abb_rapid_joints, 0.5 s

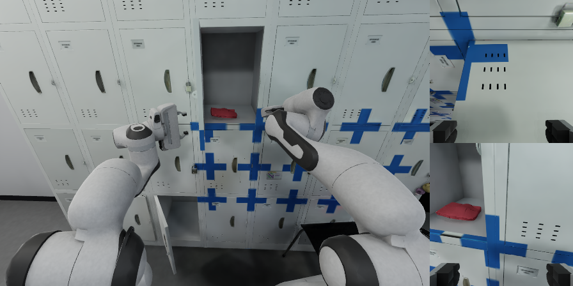R joints 12 -30 -9 -117 7 150 31, 518 -289 753, 88 17 -44, 19 -98 1, 77. L joints 29 -35 -25 -125 -105 117 48, 487 128 713, 57 -82 0, 0 0 100, 78. Camera -294 -50 1015, 89 5 -45, 5 -100 -1
T_ROB_R: MoveAbsJ [12.3,-30.5,-8.9,-117.0,6.6,150.0,31.4], vmax, fine, tool0;
T_ROB_R: g_MoveTo 77.2;
T_ROB_L: MoveAbsJ [28.8,-35.4,-25.2,-125.3,-105.4,116.8,47.7], vmax, fine, tool0;
T_ROB_L: g_MoveTo 77.9;

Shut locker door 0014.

T_ROB_R: MoveAbsJ [11.7,-34.9,-10.0,-121.7,7.0,149.2,30.4], vmax, fine, tool0;
T_ROB_R: g_MoveTo 78.0;
